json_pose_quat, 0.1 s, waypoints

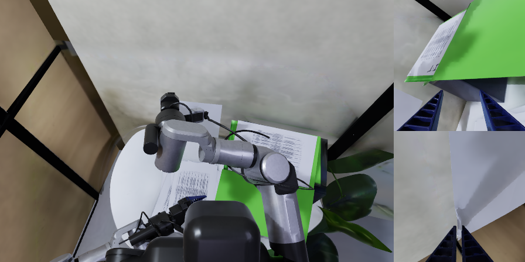R 520 121 573, 85 6 -52, -52 6 -85, 9. L 264 -10 247, 43 -90 -7, -54 -20 -82, 52. Camera -12 19 1306, 50 0 -87, 0 -100 -1
{"right": {"position": [0.520, 0.121, 0.573], "rotation": [0.376, -0.608, 0.624, -0.315], "gripper": 0.009}, "left": {"position": [0.264, -0.010, 0.247], "rotation": [0.056, 0.371, -0.629, 0.680], "gripper": 0.052}}

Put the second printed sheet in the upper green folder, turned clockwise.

{"right": {"rotation": [0.376, -0.608, 0.625, -0.314], "gripper": 0.000}, "left": {"position": [0.279, -0.043, 0.250], "rotation": [0.056, 0.372, -0.629, 0.680], "gripper": 0.053}}
